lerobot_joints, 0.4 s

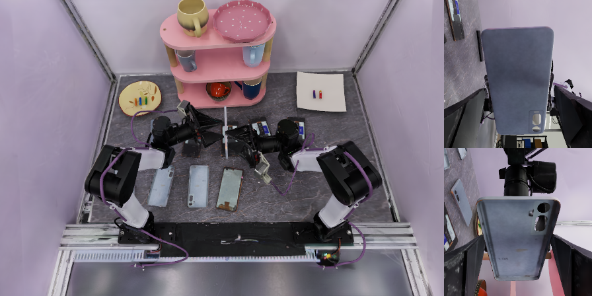R joints 28 96 35 59 -71 -92, 265 7 200, -16 99 1, 0 -1 100, 80. L joints -18 96 35 60 49 -89, 315 46 199, 40 -92 -1, 2 0 100, 85. Camera -166 -2 989, 46 4 -89, 0 -100 -4
{"right_j1.pos": 27.5, "right_j2.pos": 96.5, "right_j3.pos": 35.2, "right_j4.pos": 59.1, "right_j5.pos": -70.8, "right_j6.pos": -92.5, "right_grip.pos": 93, "left_j1.pos": -17.7, "left_j2.pos": 96.5, "left_j3.pos": 35.0, "left_j4.pos": 59.8, "left_j5.pos": 48.6, "left_j6.pos": -89.2, "left_grip.pos": 99}

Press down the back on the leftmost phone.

{"right_j1.pos": 27.5, "right_j2.pos": 96.5, "right_j3.pos": 35.2, "right_j4.pos": 59.1, "right_j5.pos": -70.8, "right_j6.pos": -92.5, "right_grip.pos": 79, "left_j1.pos": -17.6, "left_j2.pos": 96.8, "left_j3.pos": 34.6, "left_j4.pos": 61.8, "left_j5.pos": 48.7, "left_j6.pos": -88.8, "left_grip.pos": 100}
